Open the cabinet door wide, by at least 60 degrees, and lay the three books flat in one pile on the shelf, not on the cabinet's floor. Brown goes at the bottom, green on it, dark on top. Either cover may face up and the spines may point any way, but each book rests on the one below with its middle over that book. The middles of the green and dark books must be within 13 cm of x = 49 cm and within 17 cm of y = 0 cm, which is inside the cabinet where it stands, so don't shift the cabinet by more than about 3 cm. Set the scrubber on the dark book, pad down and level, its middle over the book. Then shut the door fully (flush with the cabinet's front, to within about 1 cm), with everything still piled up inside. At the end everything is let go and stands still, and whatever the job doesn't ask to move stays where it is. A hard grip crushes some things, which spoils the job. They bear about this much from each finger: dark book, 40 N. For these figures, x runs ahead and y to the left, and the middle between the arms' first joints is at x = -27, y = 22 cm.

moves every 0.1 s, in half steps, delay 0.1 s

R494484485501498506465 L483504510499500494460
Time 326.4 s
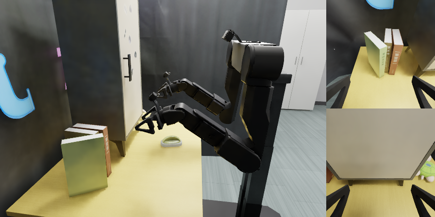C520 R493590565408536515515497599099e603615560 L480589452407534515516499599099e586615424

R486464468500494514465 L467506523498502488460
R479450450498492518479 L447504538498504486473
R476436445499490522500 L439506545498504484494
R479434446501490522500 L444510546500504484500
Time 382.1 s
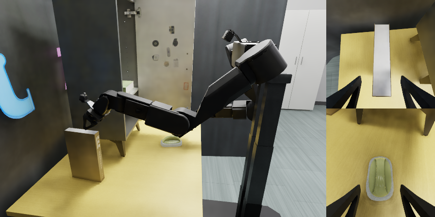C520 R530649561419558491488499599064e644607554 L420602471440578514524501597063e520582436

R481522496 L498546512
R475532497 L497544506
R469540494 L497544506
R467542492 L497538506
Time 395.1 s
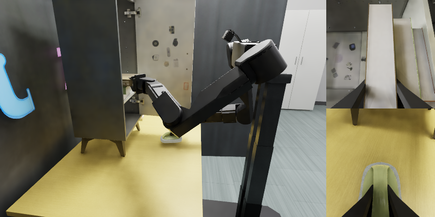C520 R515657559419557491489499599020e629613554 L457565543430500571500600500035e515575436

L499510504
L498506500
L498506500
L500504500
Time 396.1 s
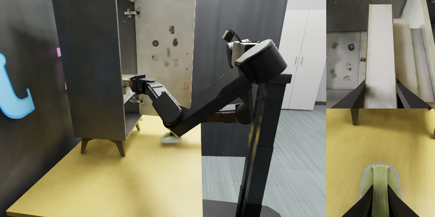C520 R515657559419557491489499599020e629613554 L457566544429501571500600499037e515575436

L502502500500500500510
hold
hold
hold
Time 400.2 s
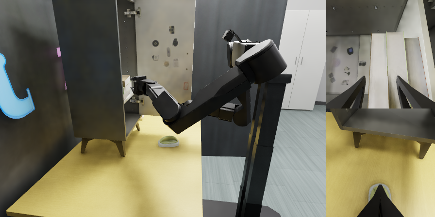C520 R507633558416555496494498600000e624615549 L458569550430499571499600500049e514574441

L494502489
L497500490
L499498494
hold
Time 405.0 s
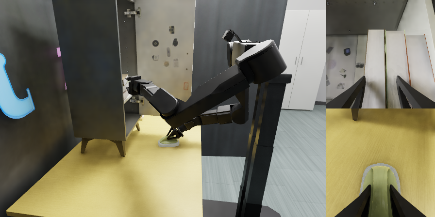C520 R510664559419558487484500599026e623614557 L451570553431500573500600500049e512570445

R500500500500500500486 L481502491
R502500500500500500488 L481502493
R500500500500500500492 L481502491
R500500500500500500492 L481502491
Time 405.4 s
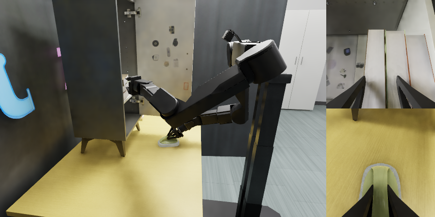C520 R510664559419558487484500599020e623614557 L451570553431500573500600500049e512570445

R500488500500500500492 L496502488
R500478500 L508502485
R496476501 L512498486
R496472501 L520498487
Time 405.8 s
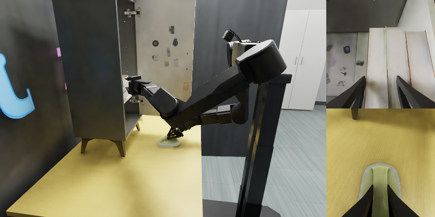C520 R510663559420559487484499599020e623614557 L450569551429500570500600500049e512570444

R498472498 L527498492
R498470500 L529500494
R496470501 L525508493
R496472501 L523510493
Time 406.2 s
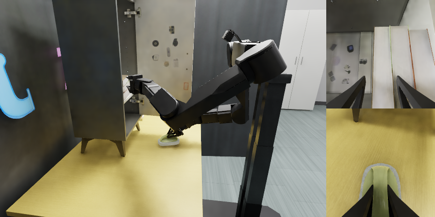C520 R510661559420559487484499599020e624614557 L453567549429499570498600500049e512570441

R496472501 L525510495
R498474500 L525508495
R498478500 L522510497
R498482498 L516510498
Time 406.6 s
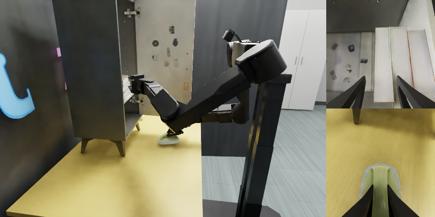C520 R510658559420559487484499599020e624614557 L455566547429499570498600500049e513571440

R498486500 L512512500
R498486500 L510514501
R498486500 L510514501
R498486500 L510514501
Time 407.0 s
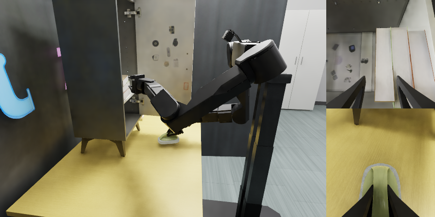C520 R510658559420558487484499599020e624614557 L456567547429499570498600500049e513571439

R498490498 L508510499
R500494498 L504504499
hold
hold
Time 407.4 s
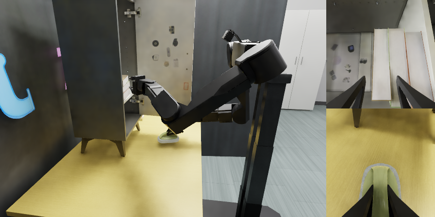C520 R510656559419557488484499599020e624613557 L456568547429499571499600500049e513572438

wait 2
R492476497500502502490 L515496474
R483452496501504504490 L527490448
R483456494499502508490 L520488455
R479448497501502508490 L519484459
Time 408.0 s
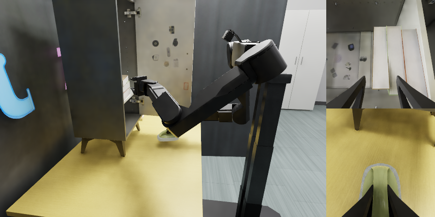C520 R509652559419557488485499599020e624614556 L459568541429501570500600499049e514573433

R478442499503504504490 L528478456
R467418496501506510490 L537472445
R471438496499504510490 L514482452
R471438498501504510490 L516480455
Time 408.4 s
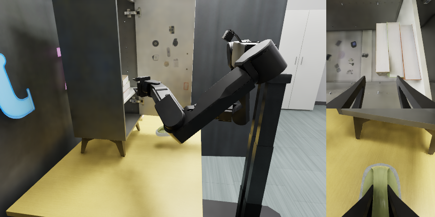C520 R506642558417556491488498599020e623614553 L464566532429501571500600498049e517574423

R476436501503504506490 L526476454
R467416496501504510490 L537472443505502503500
R471434498502504512490 L516482453
R475438497501504510490 L518482457
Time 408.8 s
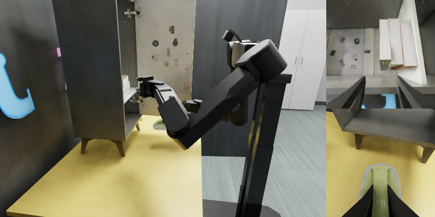C520 R502629558415552494491497600020e619615552 L469564521429500571499600499049e520573412

R478438499501504506490 L526476452
R467418498501504510490e464504505 L532472439
R474436500501504510490e471502512 L514482452
R477440491501500508490 L519480459
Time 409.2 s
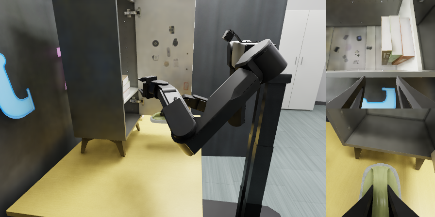C520 R498618558413549497495497600020e615616551 L474562511429500570499600499049e524572402

R479436495501502506490 L528476456
R469416498503502510490 L534474439
R475434495503500510490 L514482452
R477440491501502510490 L517480459
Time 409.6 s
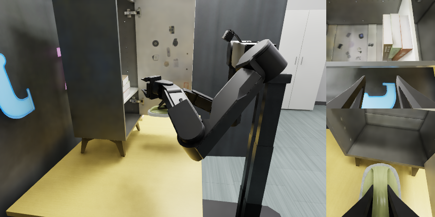C520 R495609558412548499496496600020e609616551 L479560504429500571500600499049e528570394

R479438491499504506490 L526476456
R470418490499502508490e445498513 L534476439
R475432493501500510490e459496524 L516482453
R479440495505498509490 L521480461
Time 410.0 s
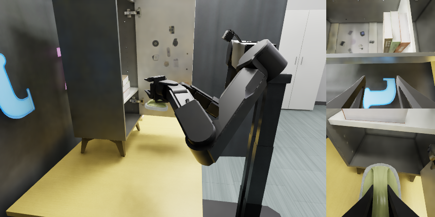C520 R491597557411545501499497600020e602616551 L484558494429501571500600498049e533567384

R482440500503502504490 L528474456
R473418498503504508490 L534474437
R477432497504502512490 L516482453e537484461
R479442493501502508490e457490514 L519480463e534486467
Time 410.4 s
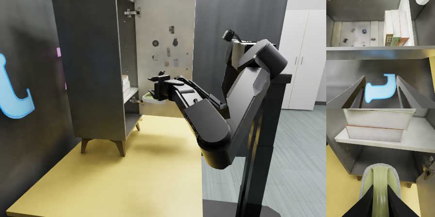C520 R488586557409542502501496600020e593615553 L489555485429501570500600499049e540562375

R479444495500504502490e448488517 L529476458
R469416494503500510490 L534476439
R478434503505502509490 L518482455
R480448503503504506490 L506488485
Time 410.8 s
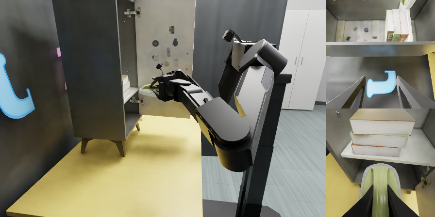C520 R484574556408539503502498600020e583613554 L494553476429501570500600498049e548557367

R476446499 L501488506
R465420497503504508490e424470520 L499490506
R473442496501502508490e448476521 L499490506
R471460496504500501490 L499490504
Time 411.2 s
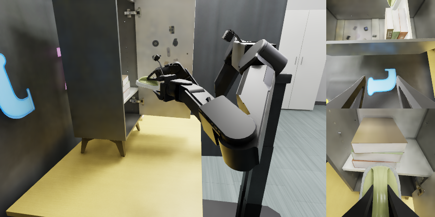C520 R480563556407536506505498600020e572609556 L494553474429501570500600498049e550555365

R463460507504504497490 L498492502
R448434505502506502490 L498496500
R462458501
R453480496499502496490e455470514
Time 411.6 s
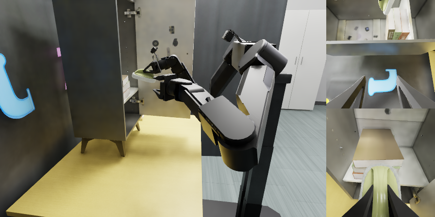C520 R475552557406534509508497600020e561603557 L494552475429500570499600499049e550556366

R437488498499502492490e448462517
R420472503501504492490
R447480511501506496490
R446496503501502490490
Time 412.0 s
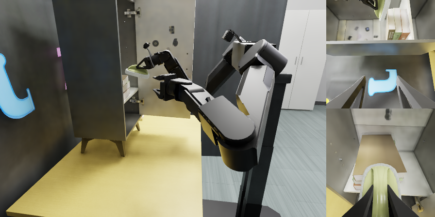C520 R465547556407536510510499600020e551597558 L494552475429500571499600499049e550556366

R434506501500504486490
R413492502498506486490
R443492496499502490490e459458514
R443504498500502488490e464458515
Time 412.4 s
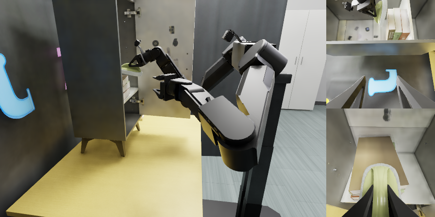C520 R454545557410542512513500599020e543589558 L494552475429500571499600499049e550556366

R432508503502504486490
R415506510500508482490
R442500504500504488490
R444512491498502486490
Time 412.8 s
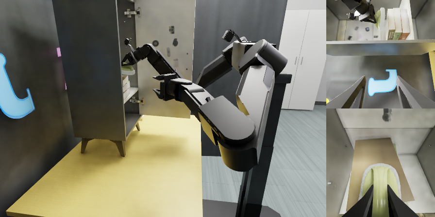C520 R443544558414548513515500599020e535581559 L494552475429500571499600499049e550556366

R443520494498504486490
R436518492500506484490e466448503
R449506495500504488490e469448508
R462510499503502490490
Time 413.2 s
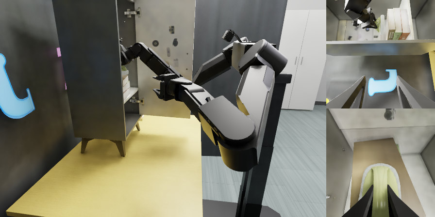C520 R433545556417555514518501598020e530574558 L494552475429500571499600499049e550556366

R473522510501504492490
R479526507
R485522508
R487516506
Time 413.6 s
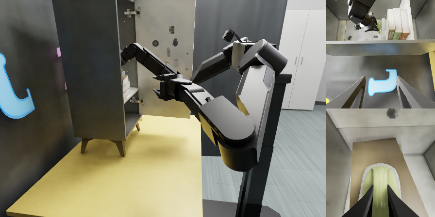C520 R428548556419557515519500598020e528570558 L494552475429500571499600499049e550556366

R487516506e498490514 Le496490499
R486518504e498490516 Le496490499
R487516510506500497490 L502504500
R490510517 L498494498
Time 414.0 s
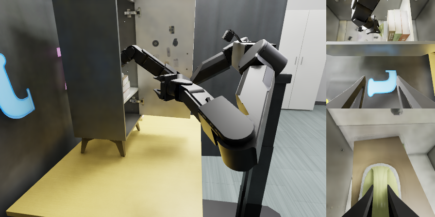C520 R426551555419557514518501598020e528570559 L495552475430499571500600500049e549556366

R494506515 L498494498
R496502513
R495500511
R495500511
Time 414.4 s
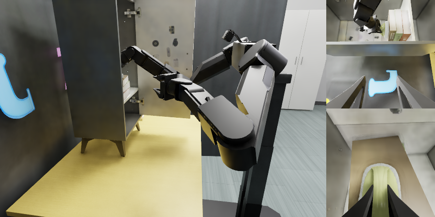C520 R426552556419557514518501598020e528569560 L495551476430499571499600500049e549555366

R497502508
R499502504
hold
hold
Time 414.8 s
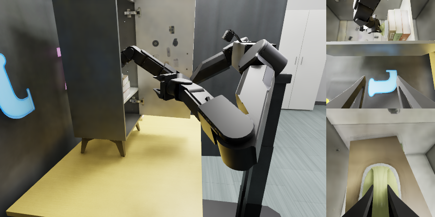C520 R425552557420558515518500598020e528569560 L495551475430499571499600500049e549555366

hold
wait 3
R500500500500502500540
R500500500500502500540
R500500498500500500535
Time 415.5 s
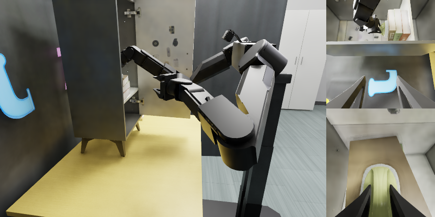C520 R425551557420558515519500598039e528569560 L495551475430499571499600500049e549555366

R500502498500500500515
hold
hold
hold
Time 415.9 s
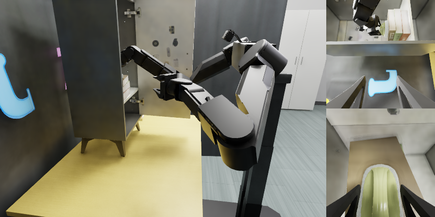C520 R425551557420557515519500598064e528569560 L495551475430499571499600500049e549555366

hold
R514490496500500502500
R527476494501500506500
R549462489504500516500
R567464487505500520500
R577480488505498522500
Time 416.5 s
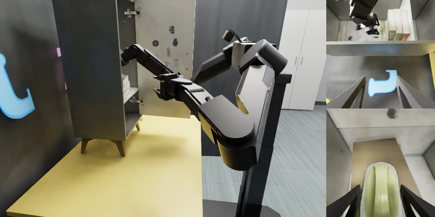C520 R431548555417554516519500598064e530572560 L495551475430499571499600500049e549555366

R580484491505500525500
R558486496503500520500
R558498496502496512500e537536521
R567506501501494508500e542538529
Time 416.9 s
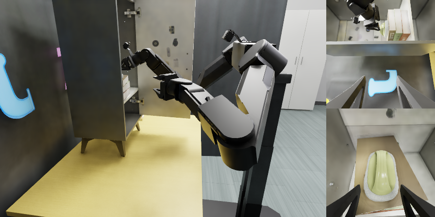C520 R444548553412544516518500598064e539585561 L495551475430499571499600500049e549555366

R579512505503494508500
R551512501
R551504501499494506500
R561506504499492506500
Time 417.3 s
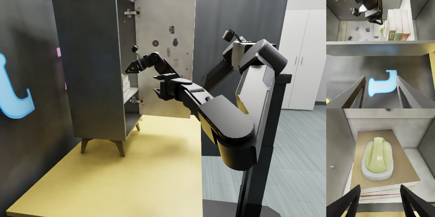C520 R454552553411543513514500599064e548592565 L495551475430499571499600500049e549555366

R578518512501494506500
R552516511
R552504509501496506500
R564504508499494506500
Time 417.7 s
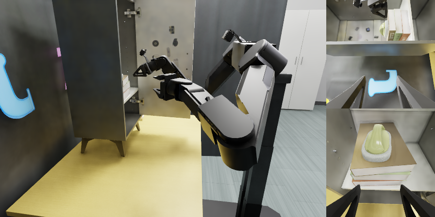C520 R464557554410543510511500599064e556597567 L495551475430499571499600500049e549555366

R581520513501496506500
R552514511
R551506507501496504500
R562504508499494506500
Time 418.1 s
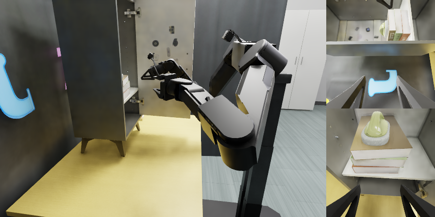C520 R474562555410543507508500600064e566602570 L495551475430499571499600500049e549555366

R579518514501494506500
R554514509e557512531
R552504509e553506531
R561504504503494506500
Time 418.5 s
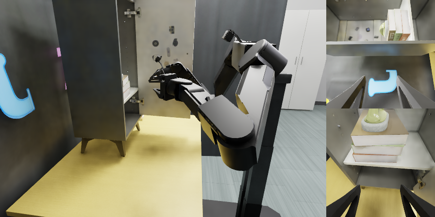C520 R485566557409541504505500600064e579606575 L495551475430499571499600500049e549555366

R579520503503492504500
R554512509
R551504507501496504500
R561504504501494506500
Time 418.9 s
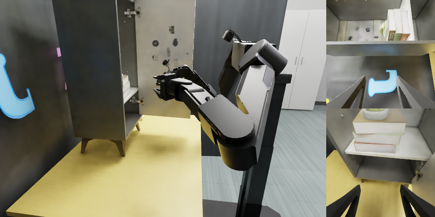C520 R495571557409541501501500600064e591607579 L495551475430499571499600500049e549555366

R582520511503494504500
R555510505
R551502507
R559502506501496506500
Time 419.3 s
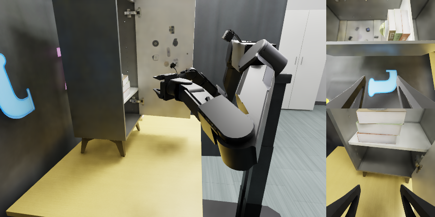C520 R505575559409540498498500600064e606607582 L495551475430499571499600500049e549555366

R582520507502492502500
R553512507
R551502505502498502500
R559500504501494506500
